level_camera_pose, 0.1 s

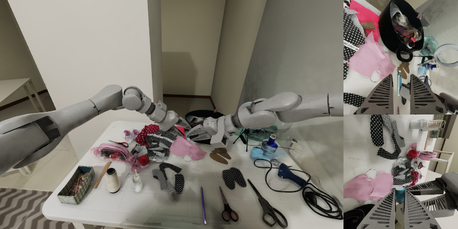R 101 442 556, -63 64 43, -71 -70 1, 22. L 81 437 587, 70 67 25, 70 -72 -1, 46. Base. Camera 616, 1 49 87, 100 -1 0
R525611389437564543429430501022 L520609397570567525570428499046 B500500500

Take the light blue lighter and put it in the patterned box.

R525610389437564543429430501000 L521610397570567525570428499048
